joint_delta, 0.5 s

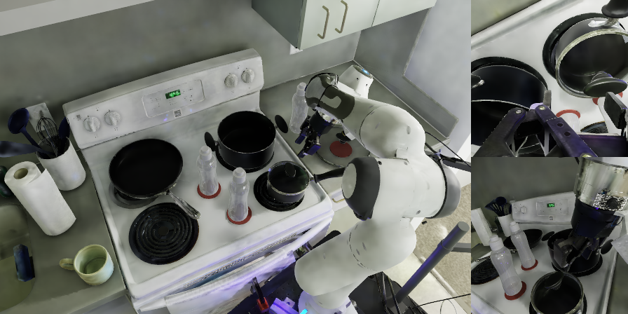R joints -13 -16 -29 -135 19 115 -104, 382 -230 162, 21 36 -91, -80 59 5, 64. Camera -173 477 1147, 51 -39 -76, -61 -79 0

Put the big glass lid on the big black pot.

R467600480597441510572501
